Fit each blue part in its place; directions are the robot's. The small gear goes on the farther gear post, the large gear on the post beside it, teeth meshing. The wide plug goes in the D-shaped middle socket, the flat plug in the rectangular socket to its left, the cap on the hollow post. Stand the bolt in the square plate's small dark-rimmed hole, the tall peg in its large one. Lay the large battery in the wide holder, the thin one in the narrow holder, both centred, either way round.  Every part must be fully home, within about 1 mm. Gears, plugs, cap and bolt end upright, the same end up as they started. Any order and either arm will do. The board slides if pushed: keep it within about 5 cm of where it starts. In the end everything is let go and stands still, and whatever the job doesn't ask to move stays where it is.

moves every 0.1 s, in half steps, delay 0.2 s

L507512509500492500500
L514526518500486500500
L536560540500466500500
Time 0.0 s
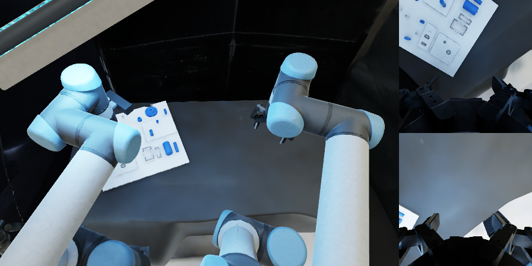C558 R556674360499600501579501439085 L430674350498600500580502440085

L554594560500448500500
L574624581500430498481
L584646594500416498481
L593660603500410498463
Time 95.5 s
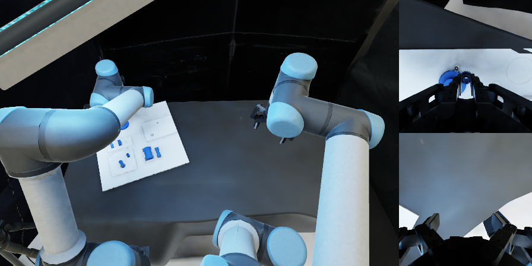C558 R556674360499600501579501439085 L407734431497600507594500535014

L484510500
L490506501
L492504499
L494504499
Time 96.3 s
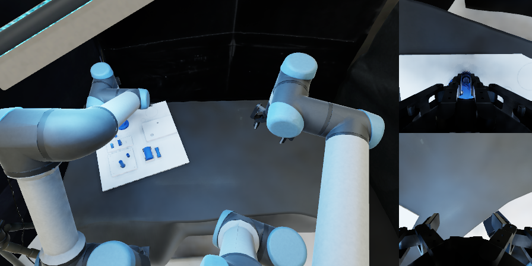C558 R556674360499600501579501439085 L402736431496600509594500535014

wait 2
L502502500
L504502500
L504504502
L502506502
L502504502
L502504502
L502502504
L502502504
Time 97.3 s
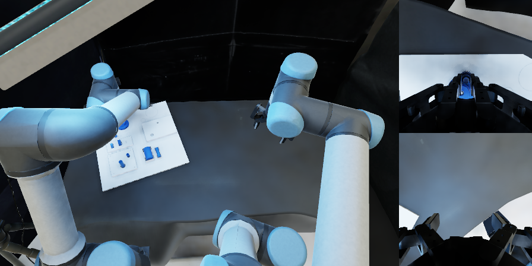C558 R556674360499600501579501439085 L402737431496600508594501535014

L502502504
L501502506498500500490
L501502506496500498490
L502502504
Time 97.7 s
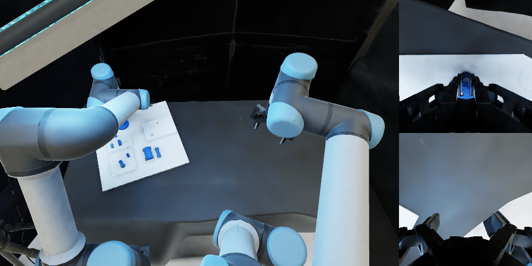C558 R556674360499600501579501439085 L402738431496600508594501535014

L502504504490500497490
L500506502489500495490
L498508502489500495490
L498508500489500495490
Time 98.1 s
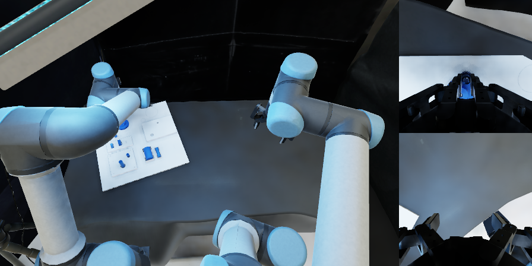C558 R556674360499600501579501439085 L403738432497600506594501535014

L498510500490500497490
L498508500492500497490
L498506500
L498506498
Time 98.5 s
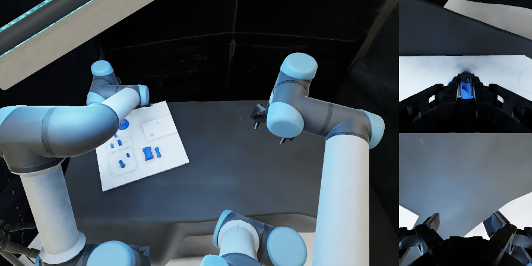C558 R556674360499600501579501439085 L402739432499600502594500535014

L498506498
L498508498
L498506498
L498506498
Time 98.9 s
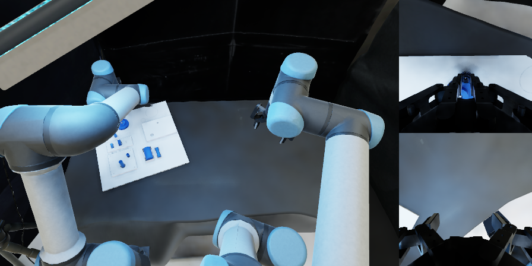C558 R556674360499600501579501439085 L402740432499600500594500535014

L498506500
L498508500
L498508498
L498506498
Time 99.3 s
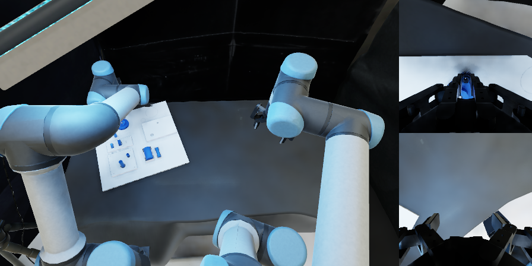C558 R556674360499600501579501439085 L402740432499600500594500535014

L498506498
L498506498
L498506498
L498504498
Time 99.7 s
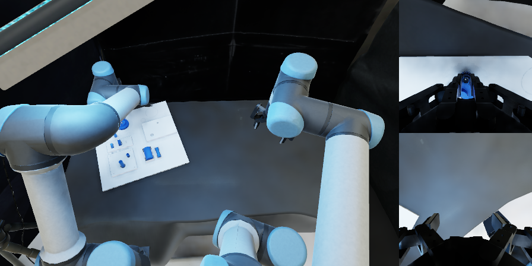C558 R556674360499600501579501439085 L402741433499600500594500535014

hold
hold
hold
hold
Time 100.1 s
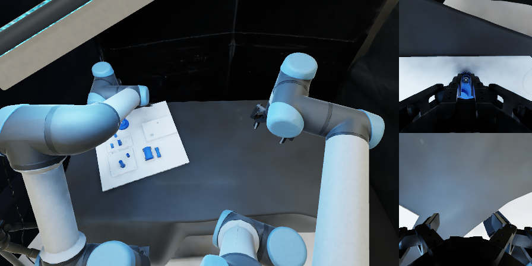C558 R556674360499600501579501439085 L402742432500600500594500535014

hold
L500498500500500500515
L500498500500500500515
L500498500500500500515
L500498500500500500515
L500482500500500500511
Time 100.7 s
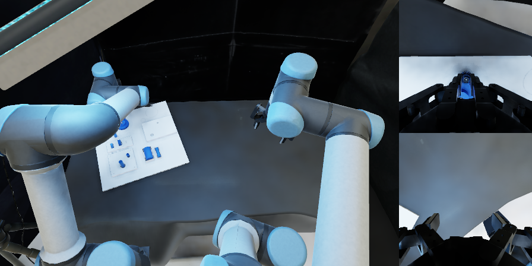C558 R556674360499600501579501439085 L402742432500600500594500535016

L500464500
L502424498
L505388494
L520362468502498500519
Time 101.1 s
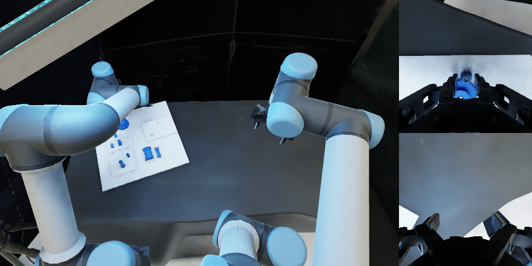C558 R556674360499600501579501439085 L402741432500600499594501535029

L535348441502498500519
L557348406502498500539
L572354377502500500539
L582360358502500500540
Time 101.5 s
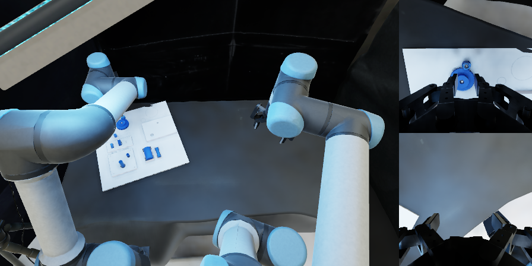C558 R556674360499600501579501439085 L404727429500600500594500535034

L587366347502500500537
L582380354500500500527
L577392364500500500517
L562416392500500500510
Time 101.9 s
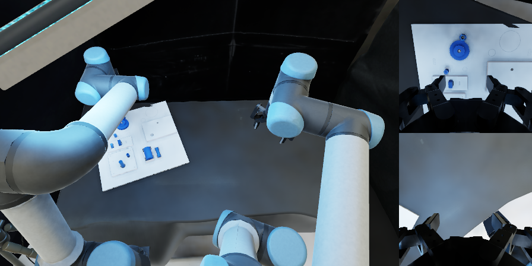C558 R556674360499600501579501439085 L413710413500600500593500536071

L547436417
L532458445
L520474468
L512486483
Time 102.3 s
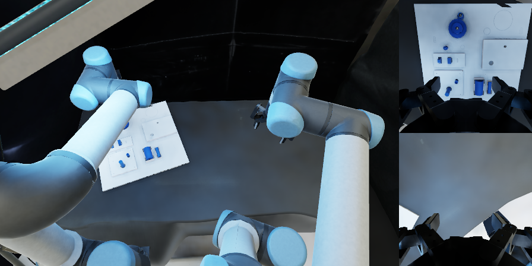C558 R556674360499600501579501439085 L420699399500600500593500536085

L507492493
L506496497
L504496498
L504498498
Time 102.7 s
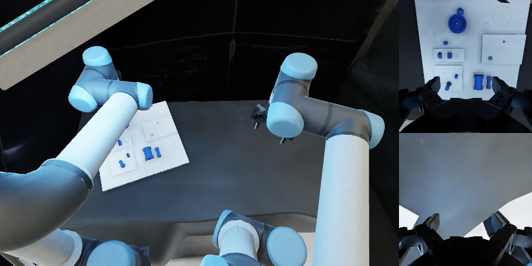C558 R556674360499600501579501439085 L422697396500600500593500536085

hold
hold
hold
hold
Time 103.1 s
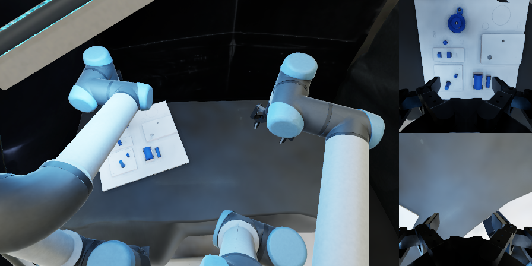C558 R556674360499600501579501439085 L422696396500600500593500536085

hold
hold
hold
hold
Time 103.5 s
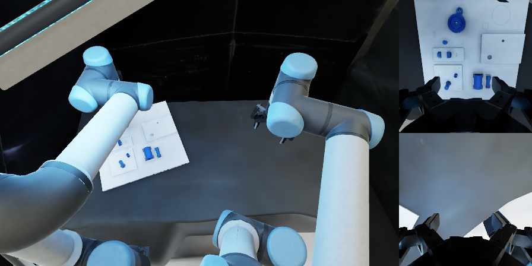C558 R556674360499600501579501439085 L422696396500600500593500536085

hold
hold
hold
hold
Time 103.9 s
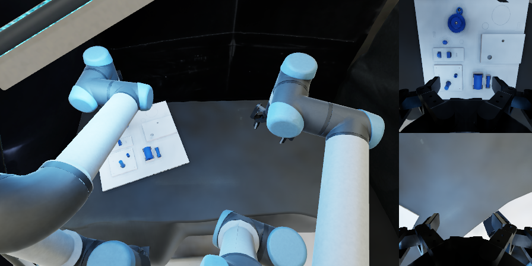C558 R556674360499600501579501439085 L422696396500600500593500536085

hold
hold
hold
hold
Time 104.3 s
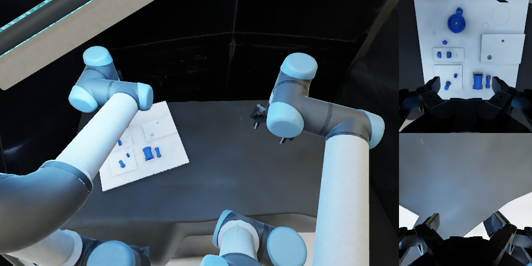C558 R556674360499600501579501439085 L422696396500600500593500536085

done
